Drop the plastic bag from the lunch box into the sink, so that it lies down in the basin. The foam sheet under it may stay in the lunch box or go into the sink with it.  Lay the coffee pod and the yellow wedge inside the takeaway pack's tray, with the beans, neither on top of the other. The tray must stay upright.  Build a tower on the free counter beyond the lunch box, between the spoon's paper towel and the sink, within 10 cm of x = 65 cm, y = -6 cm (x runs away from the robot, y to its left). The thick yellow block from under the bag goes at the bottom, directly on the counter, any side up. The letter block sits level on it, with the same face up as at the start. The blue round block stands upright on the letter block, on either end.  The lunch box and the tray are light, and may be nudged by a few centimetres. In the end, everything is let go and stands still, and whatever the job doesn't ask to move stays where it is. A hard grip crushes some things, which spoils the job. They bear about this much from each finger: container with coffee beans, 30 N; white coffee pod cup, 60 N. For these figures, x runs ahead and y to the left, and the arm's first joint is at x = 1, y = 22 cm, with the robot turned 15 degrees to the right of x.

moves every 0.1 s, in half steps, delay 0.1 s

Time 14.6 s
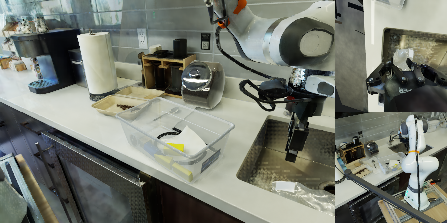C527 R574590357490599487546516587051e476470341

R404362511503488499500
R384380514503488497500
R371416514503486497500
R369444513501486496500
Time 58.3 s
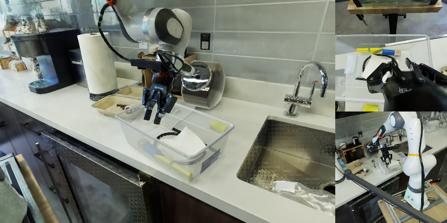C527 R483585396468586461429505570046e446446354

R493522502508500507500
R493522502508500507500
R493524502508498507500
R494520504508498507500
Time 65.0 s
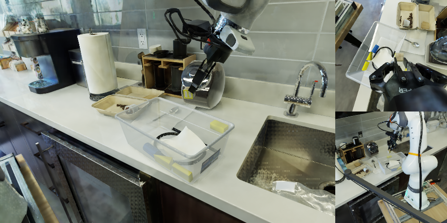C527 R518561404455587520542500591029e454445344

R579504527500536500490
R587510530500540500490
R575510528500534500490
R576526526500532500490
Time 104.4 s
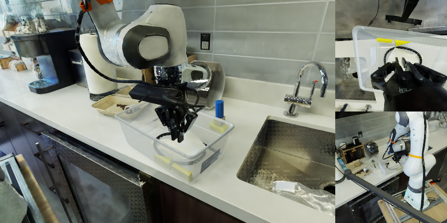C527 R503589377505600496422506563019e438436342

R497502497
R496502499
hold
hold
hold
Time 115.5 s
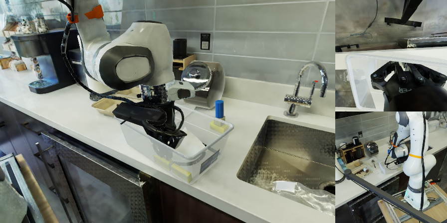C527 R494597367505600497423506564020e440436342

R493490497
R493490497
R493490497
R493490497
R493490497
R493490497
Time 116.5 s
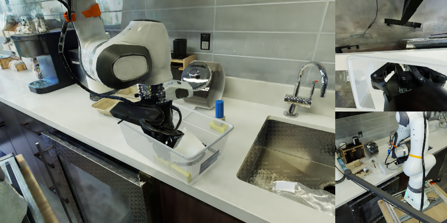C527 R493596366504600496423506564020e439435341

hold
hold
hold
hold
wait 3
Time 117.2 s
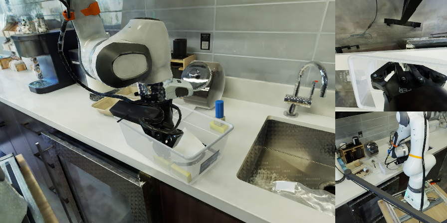C527 R493595366504600496424506564020e438435341

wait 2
R502508501
R504512501
R504516501
R504520501
R506520502
R507520503
R509518503
R511516504
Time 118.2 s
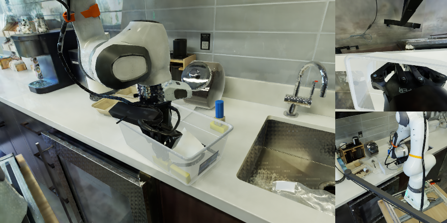C527 R492596366504600496423505564020e439435341

R515514506501506496500
R517512506501512496500
R520512510501522496500
R519512511501528498500
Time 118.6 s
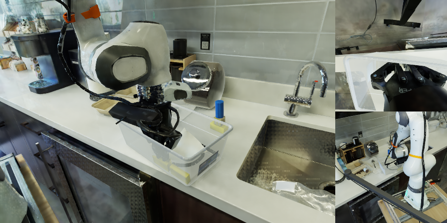C527 R492597366504600496425506566020e439436342

R521512512501534498500
R519512511498538499500
R517512511498536499500
R516512508497534501500
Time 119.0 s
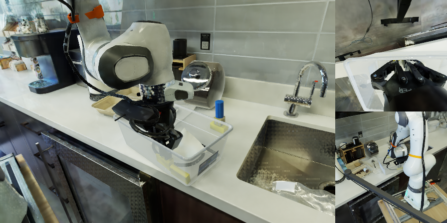C527 R494597368505600496437506577020e439436343

R513512505497528501500
R510512502497522503500
R508512501497514503500
R506512500497510503500
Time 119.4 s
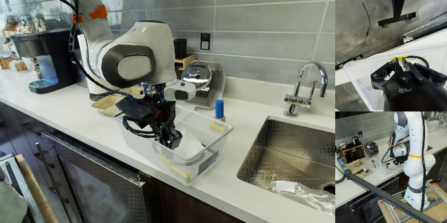C527 R495597369504600496448506585020e439437344

R505512498497506501500
R505512498
R504494500497500503500
R503478499496496505500
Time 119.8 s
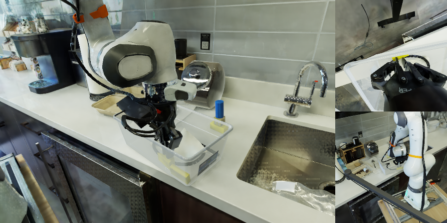C527 R496597369504600496450506586020e439437345

R501472503491484514540
R499470508490474522540
R500470513488462526540
R504472512488456527540
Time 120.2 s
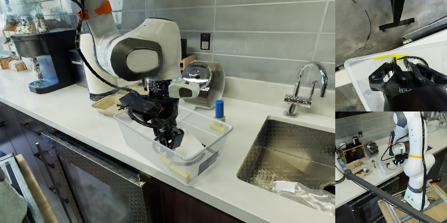C527 R495596370497599490445506583037e438437345

R502478511487454529532
R503486510486452531522
R507494505490464522513
R512498502493476512500
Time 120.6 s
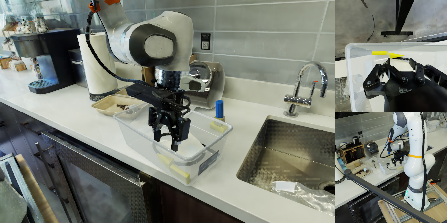C527 R494593372485597482430502571072e439438346

R512500496497484507500
R508498495499488504500
R508496495501490503500
R508494495501492503500
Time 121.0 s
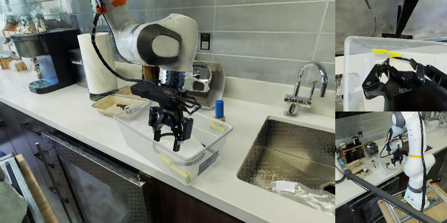C527 R494593372482596479426501567074e441439348

R506492496
R505494498
R502494501
R497496501
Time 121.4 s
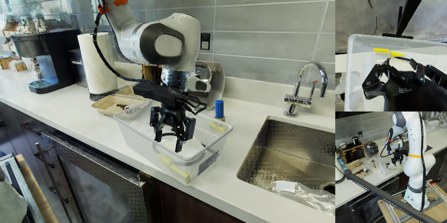C527 R495593372482596479424500565074e441439347

R497496501
R496496500
R498496499
R498496499
R498496499
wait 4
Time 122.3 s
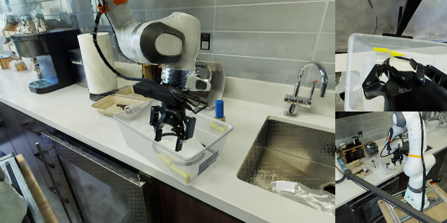C527 R495593372482596479424500565074e441439347

hold
R497502497
R497502497
R495518496
R495530496501498498500
R495540496
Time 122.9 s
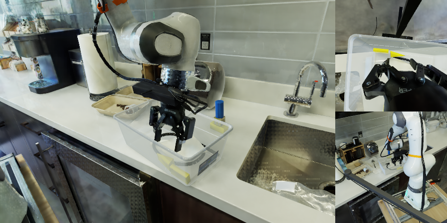C527 R495593371481596479424500565074e441439347

R498546499
R501544503
R504542501
R506540502
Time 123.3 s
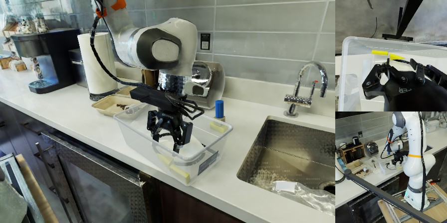C527 R493596370482596478423500564074e442440348

R504538500
R504534501
R502532501
R502532501
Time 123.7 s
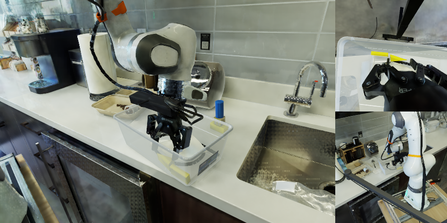C527 R493599369482596478423501564074e443441349

R504528501
R505526504
R506522507
R506520507
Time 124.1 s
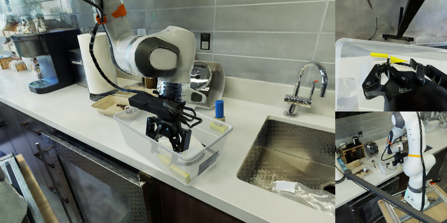C527 R492600368482596478423501564074e444442350

R505520508
R505520508
R504518506
R502514505
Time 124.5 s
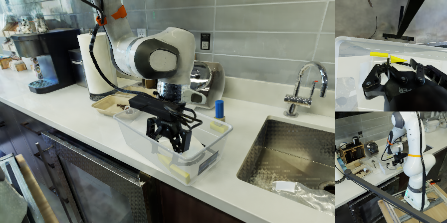C527 R492601369483596479423500564074e444442350

R503508503
R505502504
R505498504
R505496504
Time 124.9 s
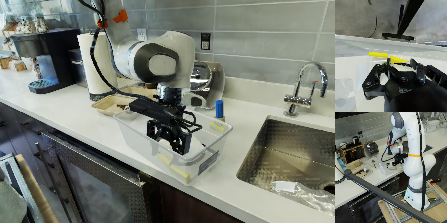C527 R492603369483596479423500564074e445443351

R503498503
hold
hold
hold
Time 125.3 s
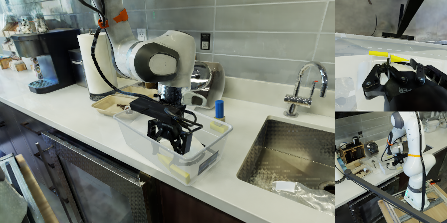C527 R493602369483596480423500564074e445443351

hold
R498498499497498501460
R498498499497498501460
R498500499497500501460
R499500497497500501460
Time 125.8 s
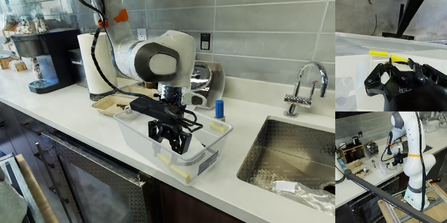C527 R493602369483596480423500564060e445443351

R499500497497500501460
R499500497497500501460
hold
hold
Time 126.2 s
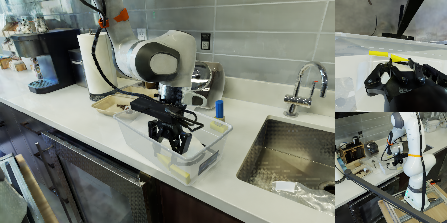C527 R493602369482596479423500564060e445443351

hold
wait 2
R503474503
R506448507
R505410521501498498490
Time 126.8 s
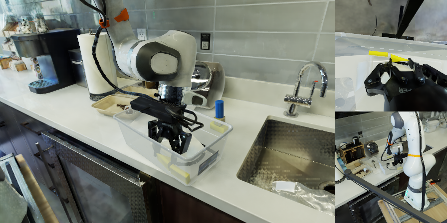C527 R493602369482596478423500564060e444443351

R501376532
R492350544503498497490
R486338550503498497490
R473344562501496496490
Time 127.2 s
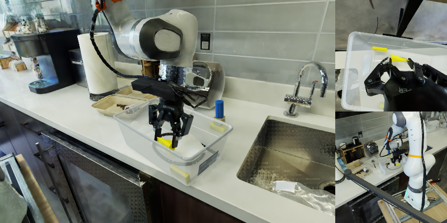C527 R494588375482596477421500561060e439438346

R463356570
R453390574501496496490
R448422577
R447446574501496498490
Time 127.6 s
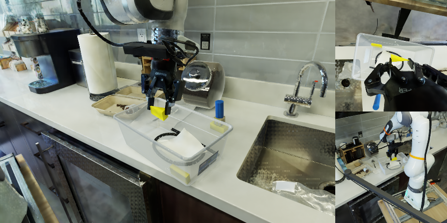C527 R490570385483596478420499559060e431432339

R448468572
R446480576501498498490
R445486580501498498490
R459492557
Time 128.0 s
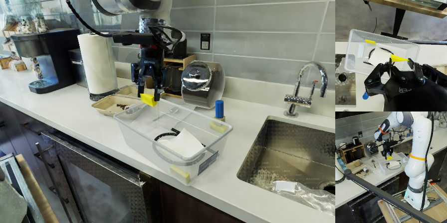C527 R481564397485596477417500556060e427431339

R460496562
R458498566499502502490
R452500578
R461500564
